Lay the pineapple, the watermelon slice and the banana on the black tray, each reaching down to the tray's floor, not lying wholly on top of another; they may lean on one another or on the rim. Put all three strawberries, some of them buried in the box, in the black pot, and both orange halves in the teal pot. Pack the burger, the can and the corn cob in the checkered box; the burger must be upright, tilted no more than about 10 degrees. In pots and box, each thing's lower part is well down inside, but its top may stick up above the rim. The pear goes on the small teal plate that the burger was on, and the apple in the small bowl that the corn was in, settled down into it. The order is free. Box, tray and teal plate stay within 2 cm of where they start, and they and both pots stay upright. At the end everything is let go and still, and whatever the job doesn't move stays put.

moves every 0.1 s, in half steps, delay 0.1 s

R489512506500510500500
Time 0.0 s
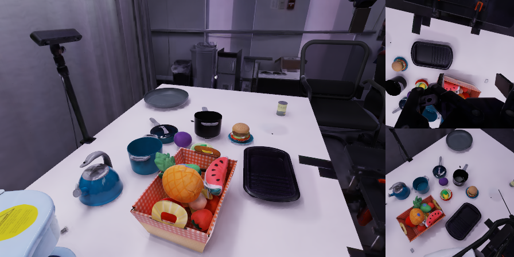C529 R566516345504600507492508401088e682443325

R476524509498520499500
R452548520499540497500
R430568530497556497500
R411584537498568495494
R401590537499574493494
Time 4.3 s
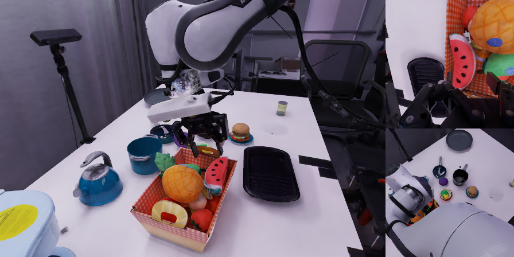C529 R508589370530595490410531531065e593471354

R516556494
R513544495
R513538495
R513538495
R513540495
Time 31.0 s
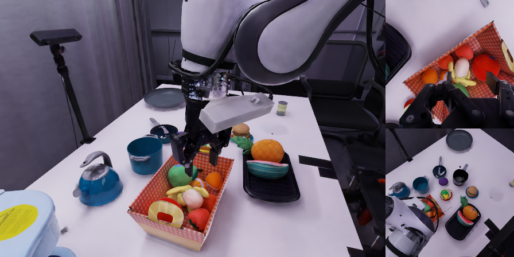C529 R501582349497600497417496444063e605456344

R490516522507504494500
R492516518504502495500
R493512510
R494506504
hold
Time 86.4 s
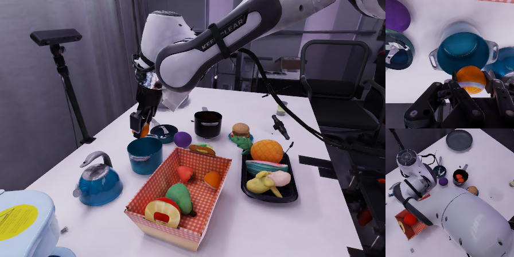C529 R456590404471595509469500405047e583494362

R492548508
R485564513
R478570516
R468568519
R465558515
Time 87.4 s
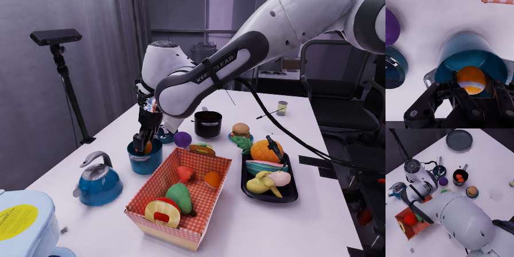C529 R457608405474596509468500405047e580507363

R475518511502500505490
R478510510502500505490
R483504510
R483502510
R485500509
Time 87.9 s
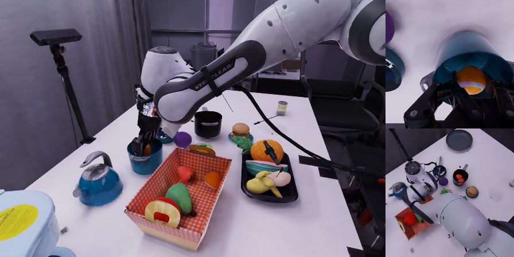C529 R455611405473596509468500405047e580512363

R485502509
R488502508
R490502507
R494500504
R497498503
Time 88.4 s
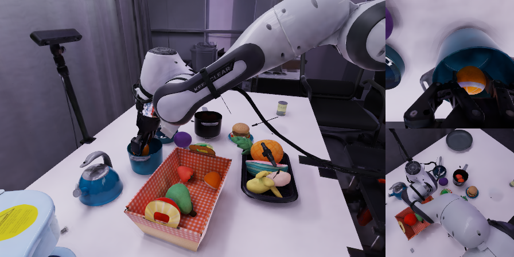C529 R454611406471595510468500405047e579514363

hold
hold
hold
R504500500
R504500500
R504500500
R504500500
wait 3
R503500499500500500514
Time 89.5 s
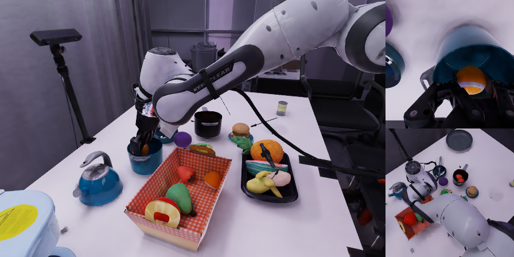C529 R453611406471595510468500405047e579515363

R503500499500500500513
R503500499500500500513
R503500499500500500507
hold
hold
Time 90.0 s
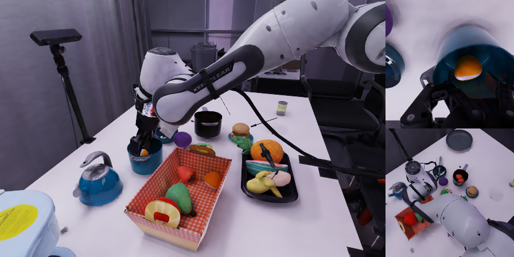C529 R453611406471595510468500405060e579515363

hold
hold
R500496500
R500496500
R500496500
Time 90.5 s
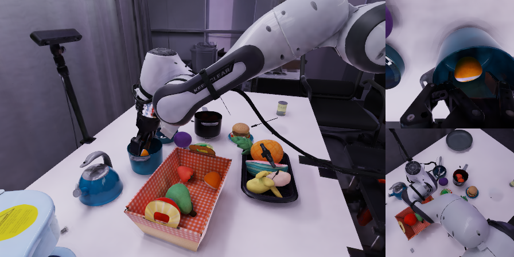C529 R454611406471595510468500405060e579514363

hold
hold
hold
hold
hold
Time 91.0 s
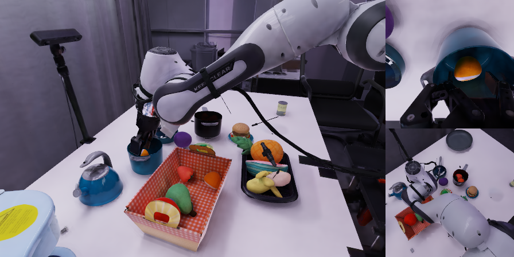C529 R454611406471595510469500405060e579514363

hold
hold
R503486499
R508472497
R513452495501498498500
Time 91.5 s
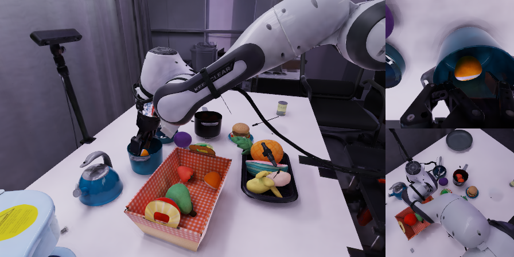C529 R454611406471595510468500405060e580512363

R518438493503496497500
R526434485511490496500
R533436480517484492500
R542446470522480490500
R548454465523478488500
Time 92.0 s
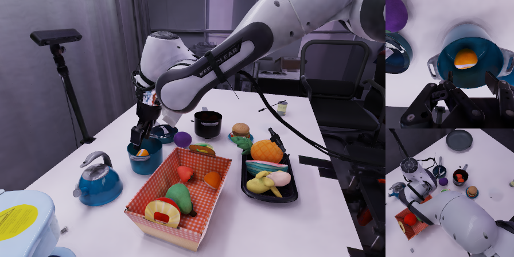C529 R455600405471595514473506404060e581501362

R553464460525478489500
R558468458525478489500
R561470457525478487500
R562472458525478487500
R561470455525478487500
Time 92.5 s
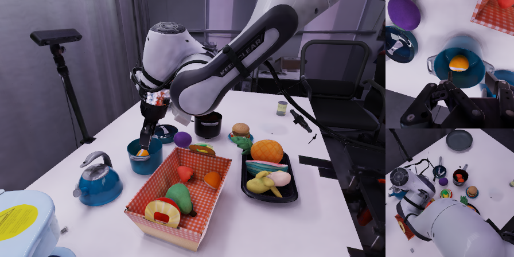C529 R463594398474594524489522403060e584487354

R562470453525478487500
R564472449526478485500
R564474445528478486500
R565476441529478484500
R567478438529476484500
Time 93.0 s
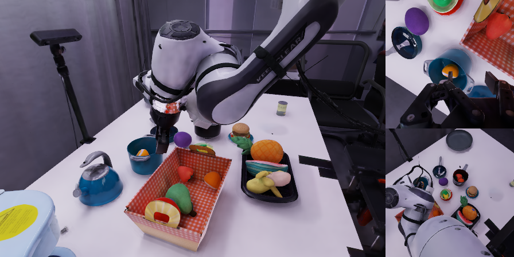C529 R474591389479591536509539408060e588475345

R571484433532474481500
R576488433536472479500
R580498428537470475500
R585504426539470471500
R570504439535476474500
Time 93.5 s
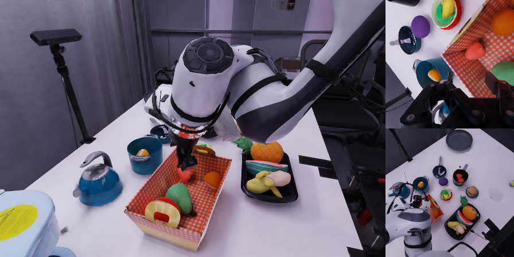C529 R488592375482585550534553423060e593468332

R552502455530482481500
R523492482520492489500
R504484502513498495500
R492478514509502500500
R486476516508504501500
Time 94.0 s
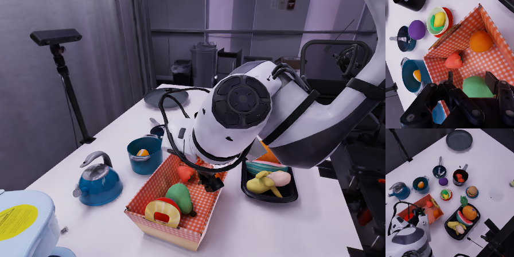C529 R498596365485580558549557434060e595466325

R485476513507502503500
R485478509505502502500
R485480504505502502500
R486486502
R487494501
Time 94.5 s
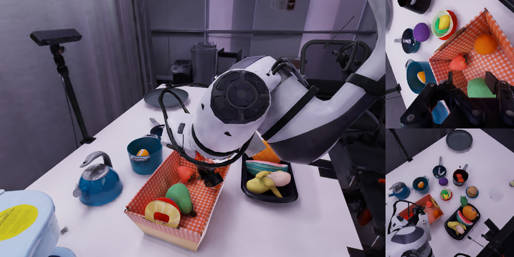C529 R498593367485578560548559435060e596465325

R489500500
R493504501
R495506502
R497508503
R497508503
R496508500
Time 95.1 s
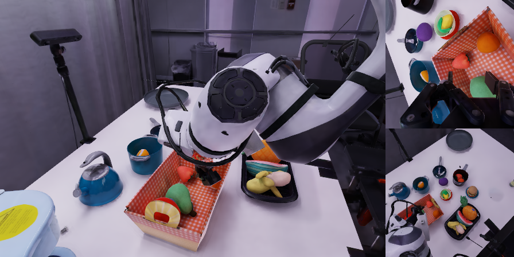C529 R497592367485578561547560435060e596465324

R496506500
R496504498
hold
hold
hold
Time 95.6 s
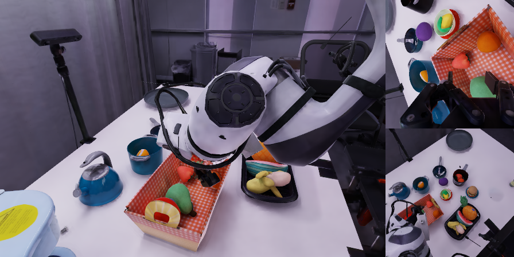C529 R496593367485577562547560436060e595466324

hold
R497512507499504502500
R493524516498506505500
R485548535497510507500
R479568548495512511500
R474578554494508508500
R474580554495504507500
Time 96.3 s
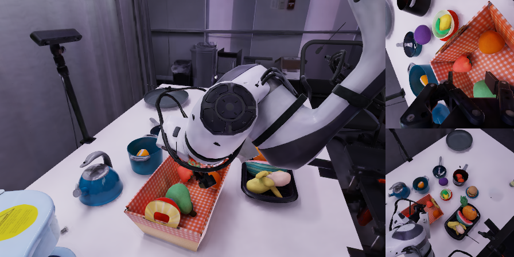C529 R496598372486577562542562433060e592470324

R475572548496502505500
R475564542
R476556535
R478552534
R481542529
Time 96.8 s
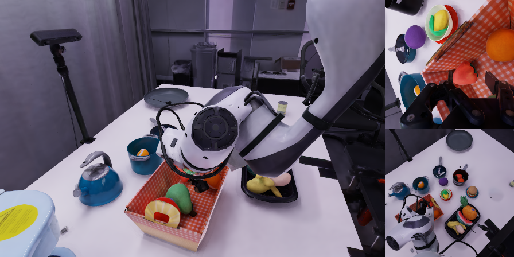C529 R493610381487577562540562432060e585479327

R483534523
R485522513
R486512507
R488506501
R491504500
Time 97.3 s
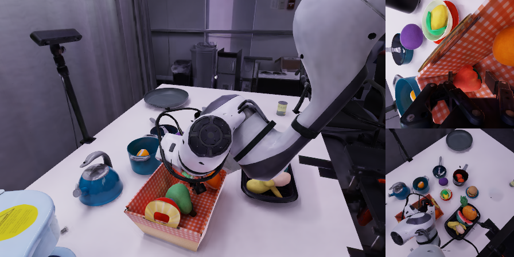C529 R492614384487577562540562432060e583484328

R493504501
R495504502
R497502501497498501460
R498500499497498501460
R499498497498498499460
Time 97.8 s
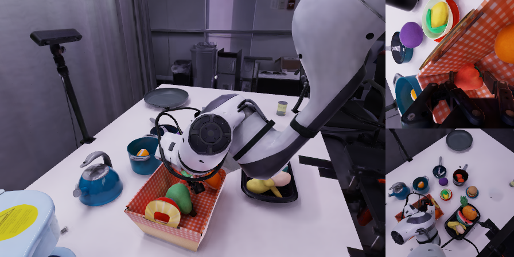C529 R491615384486578562539562432052e582484329

R502500496498498499460
R502500496498498499460
R502500496498498499460
R502500496
R502500496
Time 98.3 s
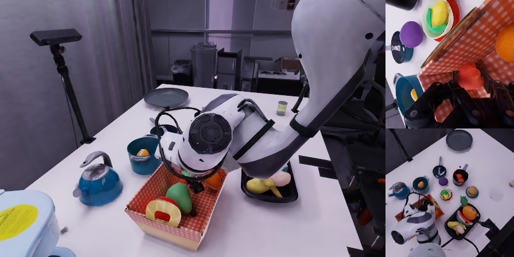C529 R491614384485578561539561432046e582484329

R503500497
R503500497
R503500497
R503500497
R503500497
R503500497
R503498497
R503498497
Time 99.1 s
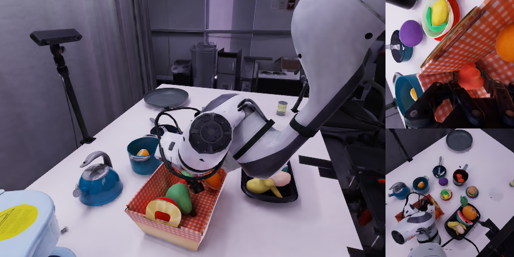C529 R491615384485578561540561432046e582484329

R503498497
R503498497
R503498497
R503496499
R503496499
R503496499
R504498500
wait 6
R503492497
R506486492
R511474485
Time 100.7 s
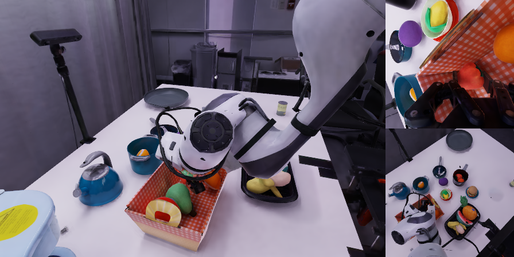C529 R491614383485578560540561431046e583483329

R515464480
R520438480
R522418486
R524388491
R524368495503504499490
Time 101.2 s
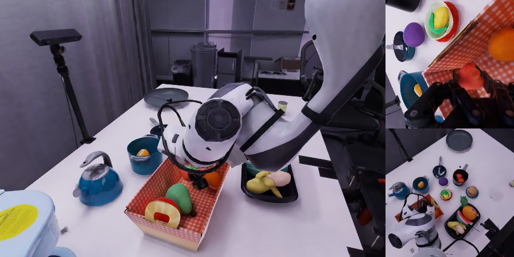C529 R493607380484579559540560431046e587476329

R521344496497506501490
R519330495491508500490
R523324508485510500490
R527324523483512499490
R535362570481512498490
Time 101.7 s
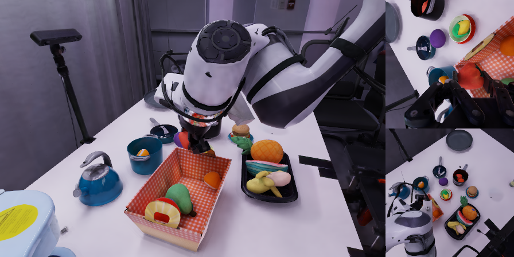C529 R494578381485580557537559428046e599460332

R542402608481512498490
R548468639481512498490
R548516654481512498490
R538552652480512500490
R528566650479510502490
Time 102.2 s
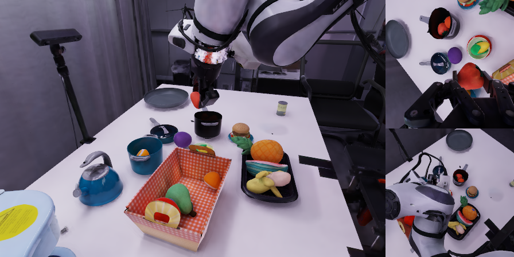C529 R503562405490586550532550420046e610453342

R517572650481510505490
R507572652483510504490
R499568650485510504490
R492566647487510505490
R487568639487508505490
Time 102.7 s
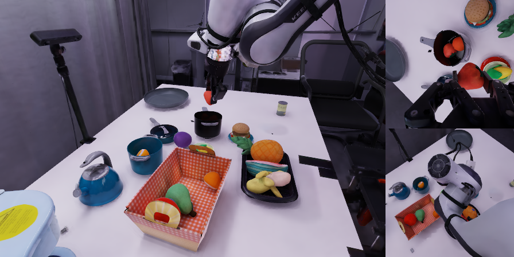C529 R513573433493592540526540412046e607458355

R486572631488508503490
R483586619488508503490
R480598609488508503490
R476608579490508502490
R472612553493506501490
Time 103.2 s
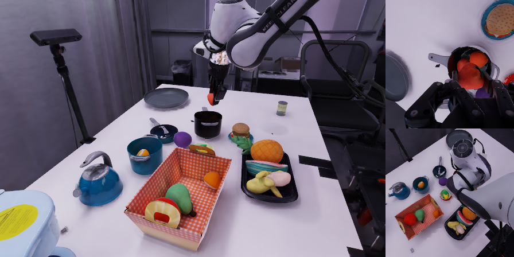C529 R518584455494594533521533408045e602468368

R467604531495504502490
R465590520
R466570518
R470554518
R472538518
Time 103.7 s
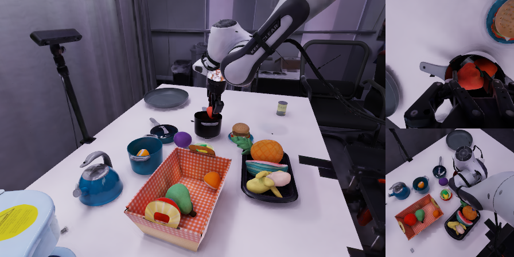C529 R517599458496595530520530407045e598478374

R475526517
R476518516
R476516514
R477516512
R478518510
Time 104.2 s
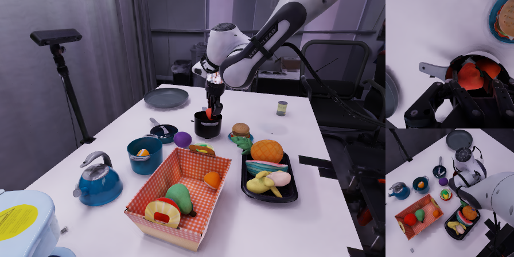C529 R517601459495595530520530407045e597480375

R481518509
R485514509
R490508507
R496502505
hold
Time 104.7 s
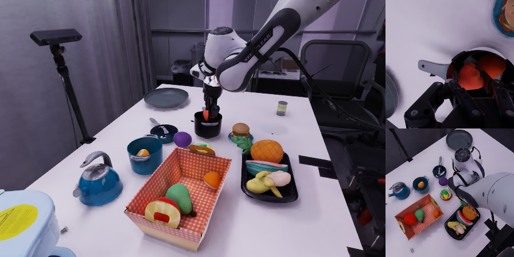C529 R514604460494595530519530407045e595483376

R503494499
R503496497
R504496495
R504496495
R504496495
R504496495
R504496495
R504498495
R504498495
R504498495
R504498495
R504498495
R504498495
R504498495
R503498497
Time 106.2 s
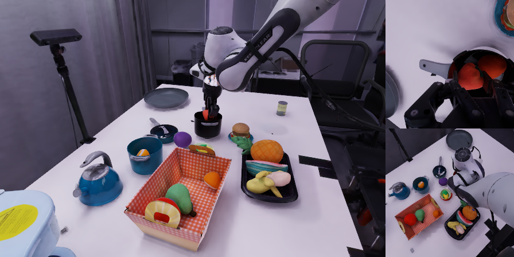C529 R514603461494595530519530407045e595483376

hold
hold
hold
hold
hold
R499502502500500500523
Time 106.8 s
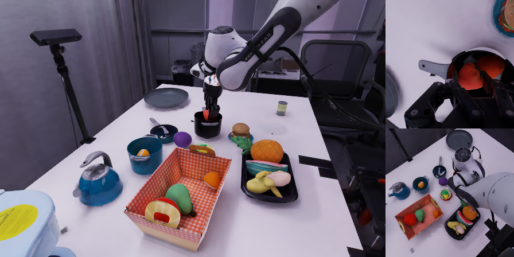C529 R514603460494595530519530407045e596483376

R499502502500500500523
R499502502500500500523
R499502502500500500515
R499502502500500500506
hold
